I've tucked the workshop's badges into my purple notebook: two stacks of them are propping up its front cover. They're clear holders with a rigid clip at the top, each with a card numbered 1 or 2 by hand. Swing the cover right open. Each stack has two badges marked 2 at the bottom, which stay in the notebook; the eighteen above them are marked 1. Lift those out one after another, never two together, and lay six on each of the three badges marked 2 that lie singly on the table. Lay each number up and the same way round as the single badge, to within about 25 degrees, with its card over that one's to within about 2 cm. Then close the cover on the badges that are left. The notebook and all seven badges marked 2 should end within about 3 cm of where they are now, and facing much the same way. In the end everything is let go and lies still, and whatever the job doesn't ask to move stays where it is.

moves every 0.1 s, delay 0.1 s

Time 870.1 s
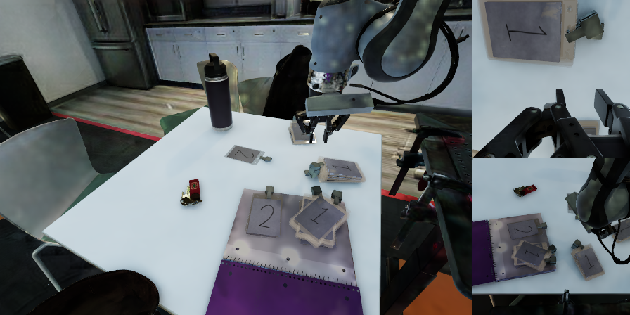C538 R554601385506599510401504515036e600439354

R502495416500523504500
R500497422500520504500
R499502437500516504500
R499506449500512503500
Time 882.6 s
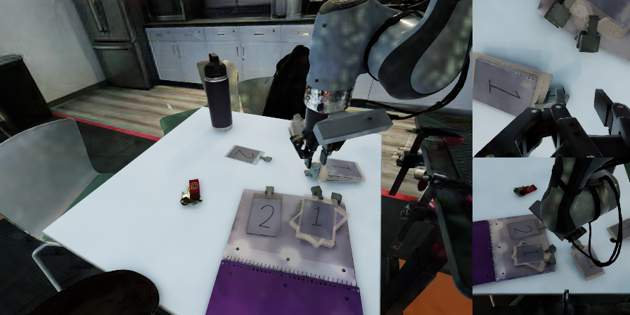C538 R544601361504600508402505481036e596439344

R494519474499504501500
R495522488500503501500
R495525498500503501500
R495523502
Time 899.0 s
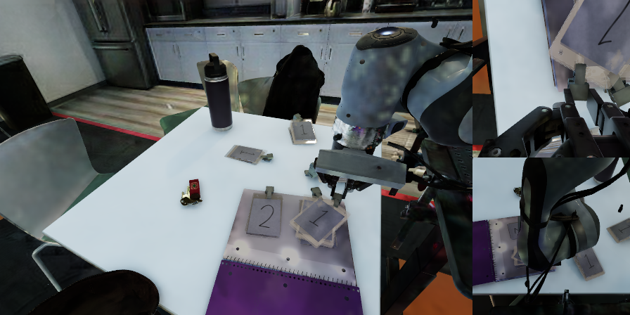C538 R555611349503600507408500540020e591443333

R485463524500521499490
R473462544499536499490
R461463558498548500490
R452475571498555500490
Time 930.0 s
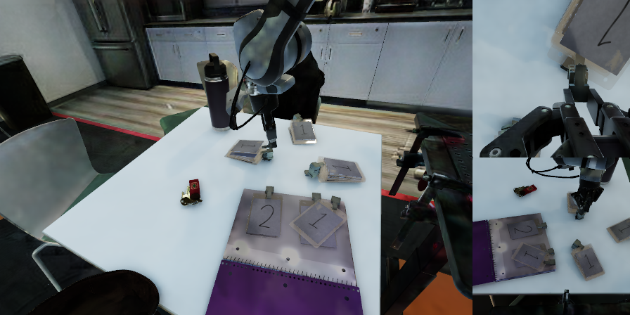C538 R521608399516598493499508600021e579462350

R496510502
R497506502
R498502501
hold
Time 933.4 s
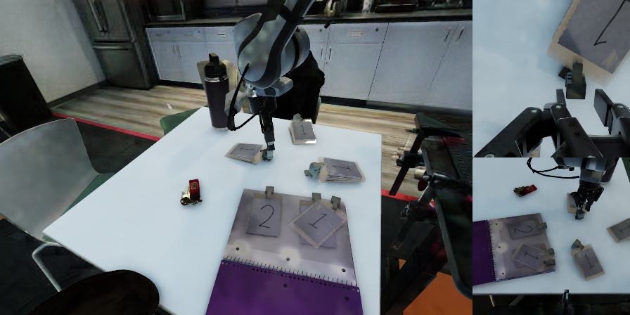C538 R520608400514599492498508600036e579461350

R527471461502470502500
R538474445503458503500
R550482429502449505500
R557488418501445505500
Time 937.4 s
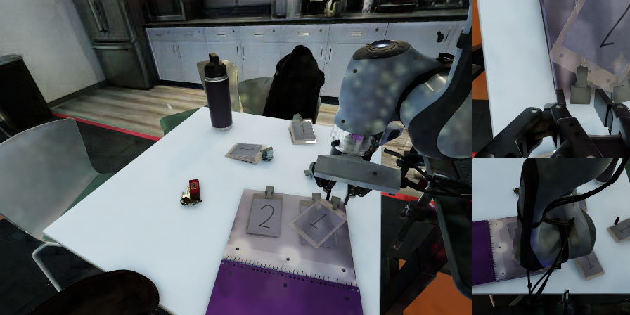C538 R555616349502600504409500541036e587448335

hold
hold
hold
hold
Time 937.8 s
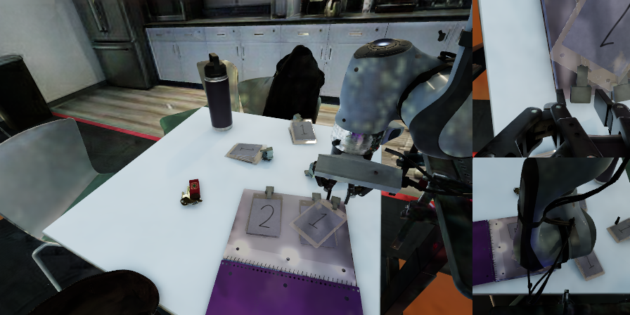C538 R555615349502600504409500541036e587448335

R500501500500501500500
R500502500500502500500
R500502500500501500464
R500502500500500500464
R500502500500500500468
R500502500500500500478
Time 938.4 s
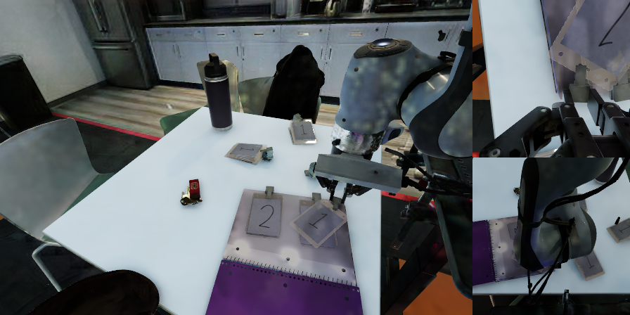C538 R555615349502600504409500541021e587448335

R500502500500500500480
R500502500500500500480
R500498500500500500480
R500495500
R499487501500501500490
R498480502500502500490
R490470516500514498490
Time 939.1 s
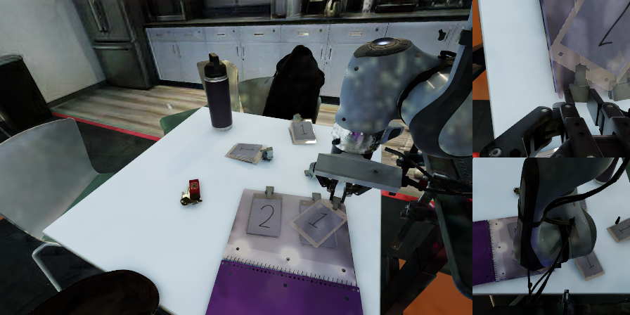C538 R555615349502600504409500541021e588447335

R482463529501525496490
R466458550501542494490
R452456565501553493490
R442465575500560492490
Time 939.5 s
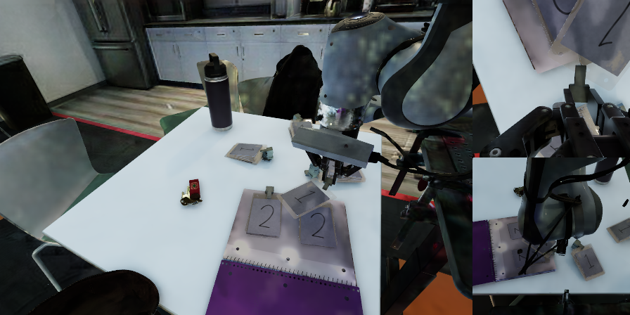C538 R549604363509600504429504570021e593442337

R437476580499563492490
R437499580498557492490
R436520581498550493490
R445539567499533494490
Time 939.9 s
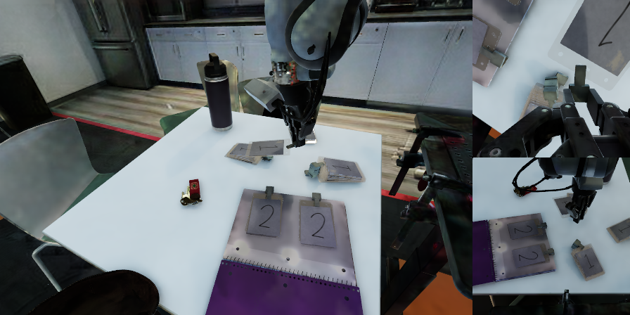C538 R532593387515599494482509598021e590446342

R454550552499519495490
R466549527500509497490
R473542509499504499490
R479531497
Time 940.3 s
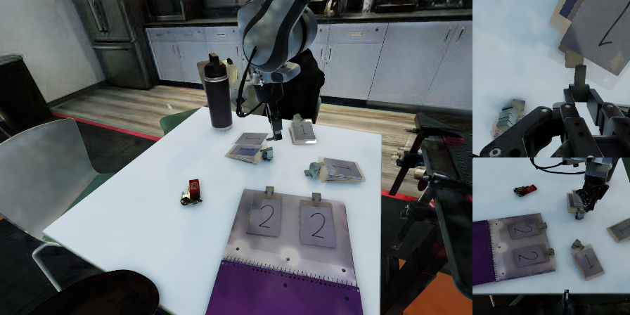C538 R524604402518598492498508600021e581459349

R483520494
R486512495
R488508495
R489507495
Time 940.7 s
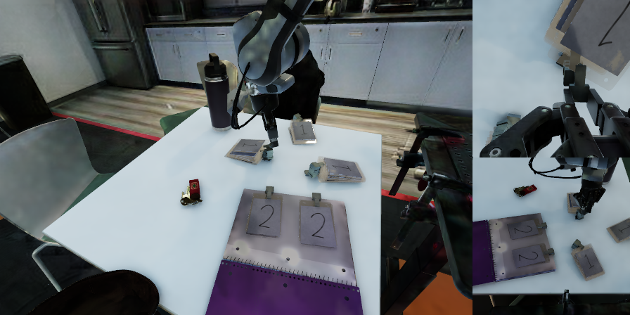C538 R523608401519598492497508600020e578463350

R490507495
R490507494
R490507494
R492507496
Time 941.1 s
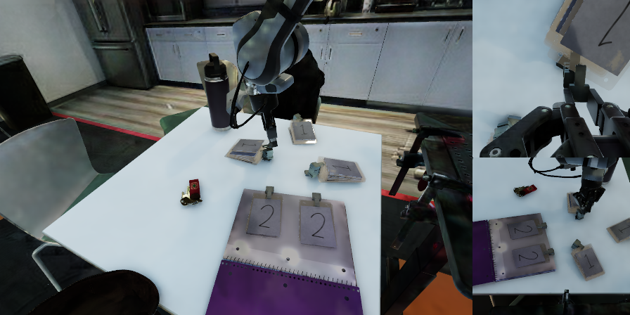C538 R522608401518598492498509600020e578464350

R495506498
R497504500
R499501500
hold
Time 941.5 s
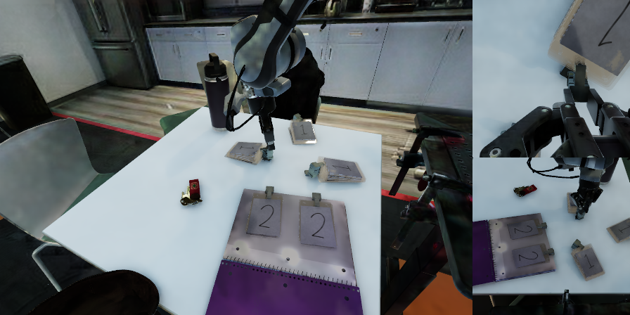C538 R520610400518598490499510599020e577466350

hold
hold
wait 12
R501498500500500500516
R501497500500500500516
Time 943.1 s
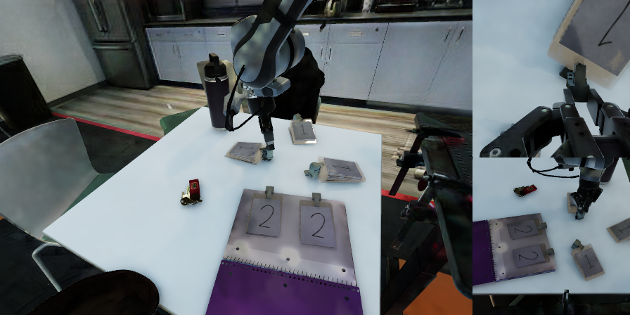C538 R520610400518598490499510599021e577466350

R501497500500500500516
R501496500500500500507
R501495500
R501494500
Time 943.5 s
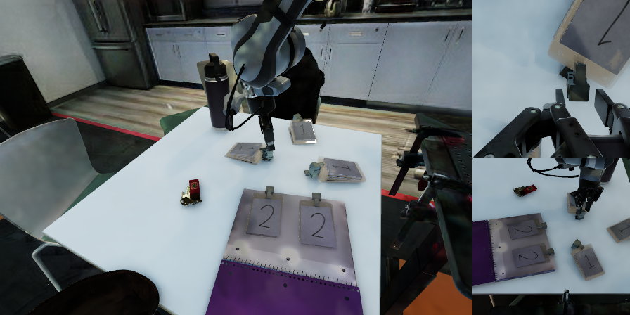C538 R520609400517598490499510599036e577465350

R501491500
R501488500
R502482499500499499505
R503478499501497499505
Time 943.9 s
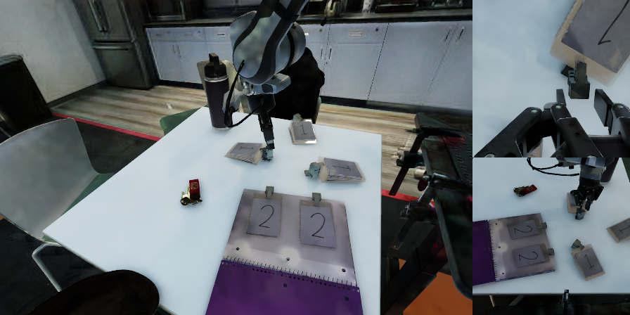C538 R519607399517598489499511599037e578463350

R504472498501489499507
R505468496502481498500
R507464491502467497507
R508462486502456496500
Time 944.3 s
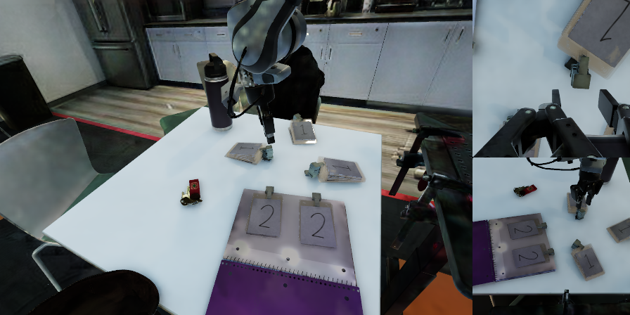C538 R519599398519598492485511598045e581458348

R509465478501445493505
R511469473500439490500
R511476468499435487500
R511481465498434485500
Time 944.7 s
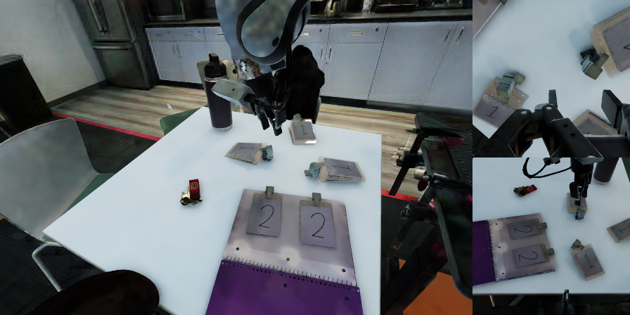C538 R521589390527596506435513575050e585451342

R511487464496435482500
R510490464495435479500
R509493469493437476500
R507495473492439474500
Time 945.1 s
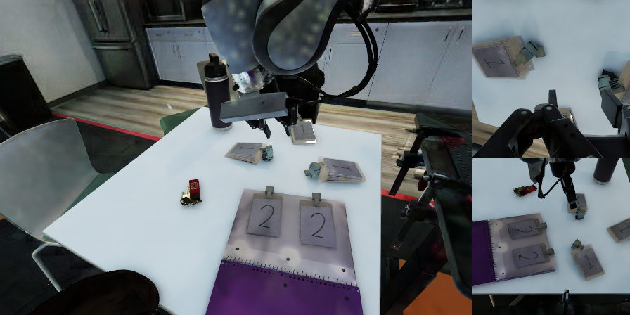C538 R524586378536590523407532520050e587448336

R505496480493448475500
R502497485493455477500
R498498492495467483500
R495499498497476487500
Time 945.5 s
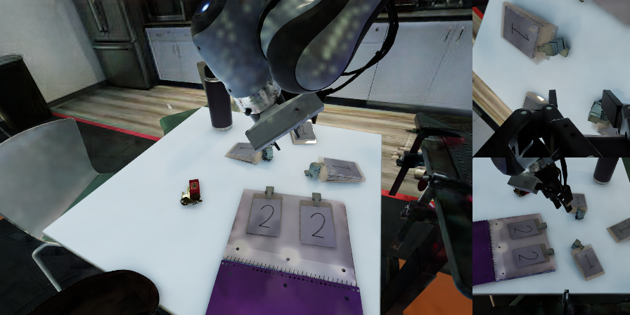C538 R528585370542583535418552475050e587448333

R494501503499485492500
R493502506500490495500
R492503507501493497500
R492503506501495498500
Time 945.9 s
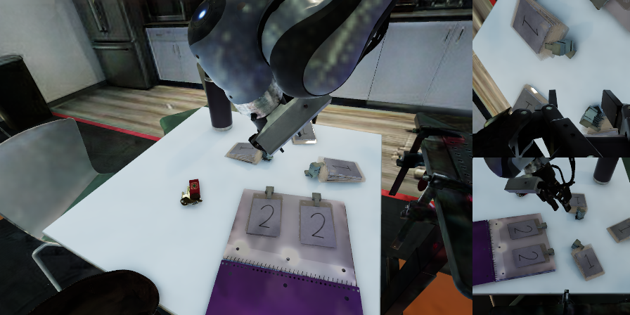C538 R528585369543582538424556466050e587448332

R492503506501496498500
R492503506501496498500
R493504505501497498500
R495504504
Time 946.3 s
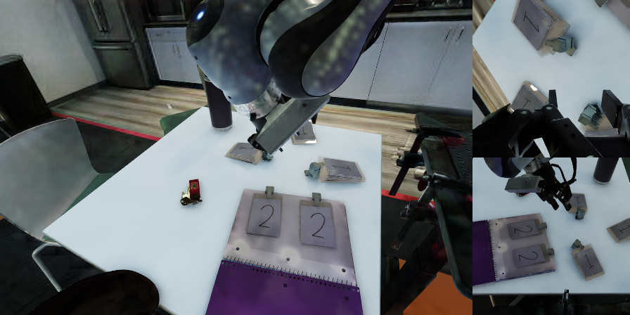C538 R527585370543581539426557464050e586449332

R497503502
R498501501
hold
hold
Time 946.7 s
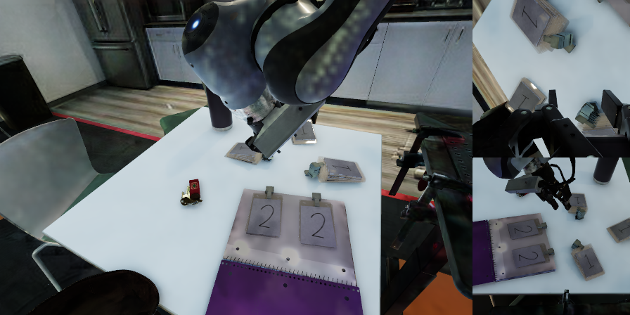C538 R526586371544581540427558464050e585450332

R501498500
R502499499
R502499499
R502499499
R502499499
R502499499
R502499499
R502499499
R502499499
R502499499
R502499499
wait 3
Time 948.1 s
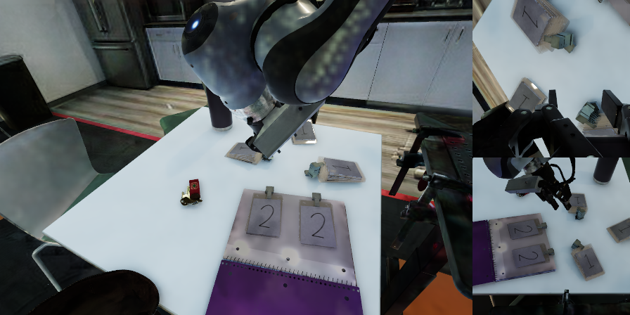C538 R526586371544580540427558464050e585450332

hold
hold
hold
R499501499501499500500e500500499
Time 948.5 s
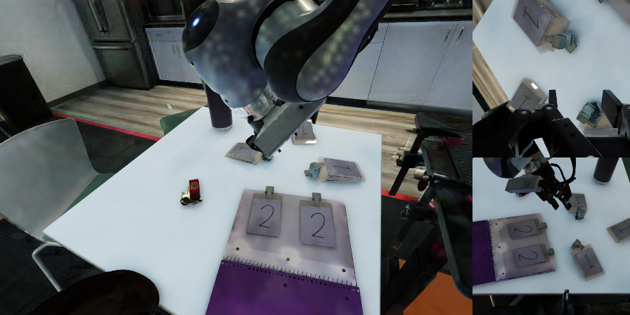C538 R526585371544581540427558464050e585450332

R500502497501496499500e500501498
R501504494502492498500e499501496
R501506491504486496500e499502493
R501507487505481494500e498503491
R500509483506476493500e497504489
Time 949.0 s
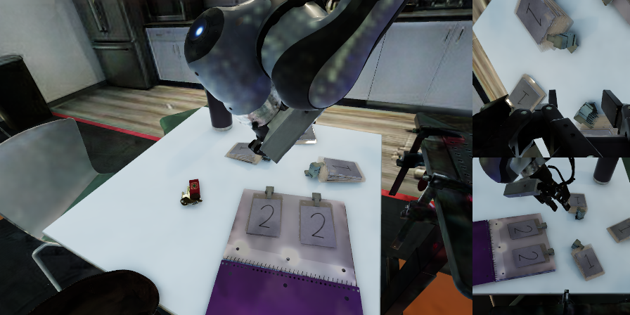C538 R527586368542578547433561458050e585450330

R498510479507472492500e497505487
R496511476508468491500e496506485
R493512472509465490500e496507484
R490513467510462490500e495509482
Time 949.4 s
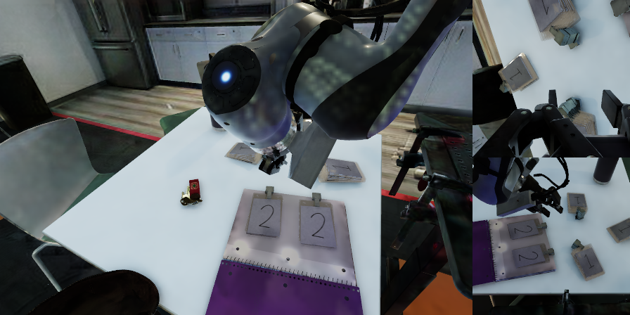C538 R526588361529570565455570444050e586450326

R486514461510459491500e495510481
R483514454510457491500e495510480
R481514447510456492500e496510480
R479514439510454493500e496510479
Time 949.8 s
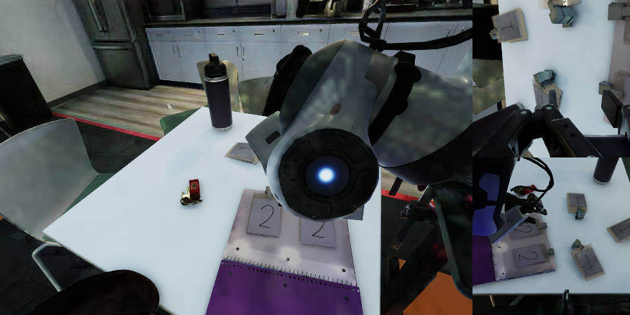C538 R523590349506563578484577439050e586451321

R479514431509454495500e497510479
R481515423508453496500e498510480
R485514417507454497500e498509480
R489514412505455498500e499509481
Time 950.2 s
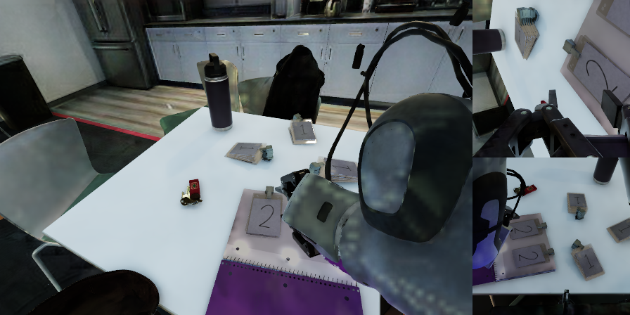C538 R517593326468556576518582446050e586452315

R495513409504457499500e499509482
R500512409503458500500e500508483
R506510411503461500500e500508484
R510509415502464501500e500508485
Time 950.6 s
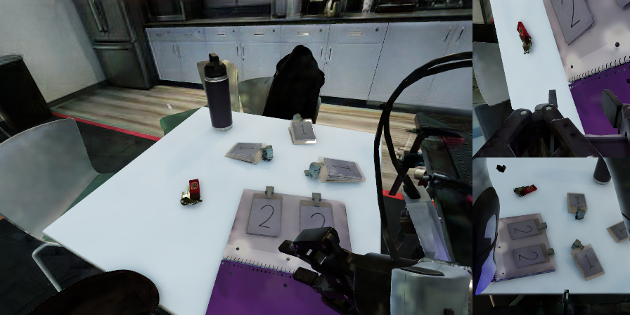C538 R517595298436554555540584463050e587453310

R513508422501468501500e499508487
R515508431500473501500e499508489
R515508443500478501500e498508491
R513507456500483501500e498508492
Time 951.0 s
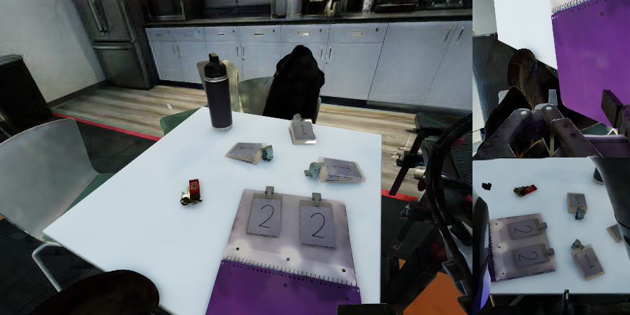C538 R522595273421553530548585479050e589454306

R509508471500489500500e497507494
R505508485501494500500e496507496
R501508493
R500508497
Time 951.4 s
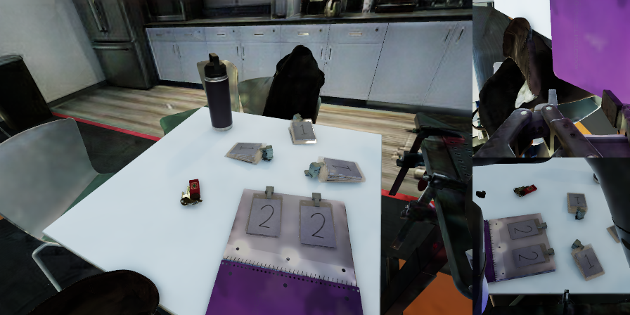C538 R525595265417552520550585484050e589454305

R500509498
R500509498
R500509498
R500508498
R499506497
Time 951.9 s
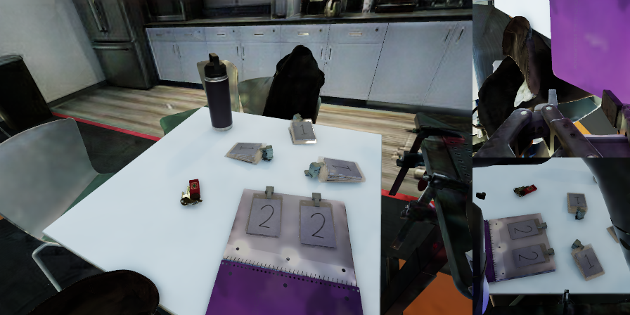C538 R525596265417552520550585486050e589455305

R498504497
R497501498
R498500499
hold
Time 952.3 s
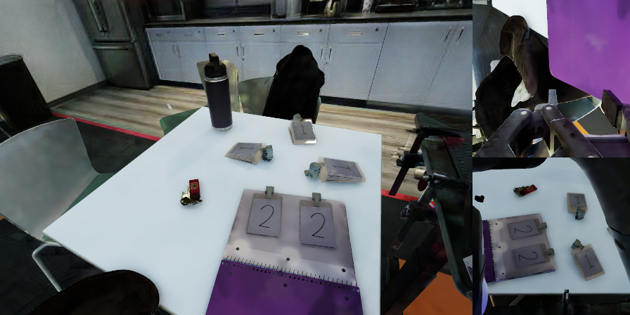C538 R525597264417552520550585486050e588456304

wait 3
R502500499
R503501497500499499500
R508504491501497499500
R512507486501495498500
R517512480502493498500
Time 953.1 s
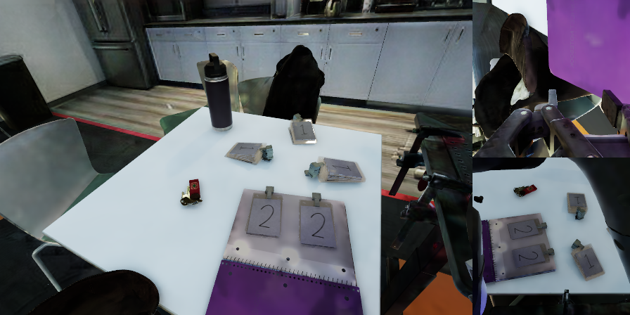C538 R526598262417552519551585487050e588456304

R521515477502492498500
R523518476502492498500
R523521476502492498500
R519523478502493499500
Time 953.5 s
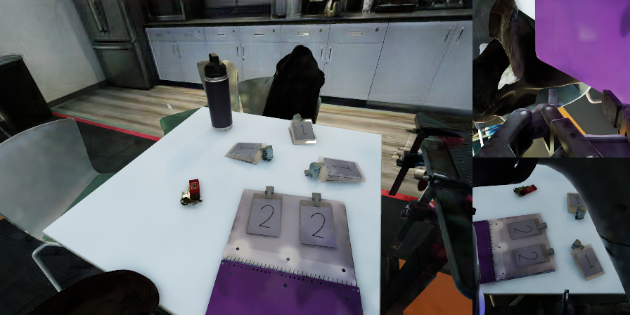C538 R533602255417554513554584493050e588459300

R516525480502494499500
R511526484502496500500
R506526488
R501523493
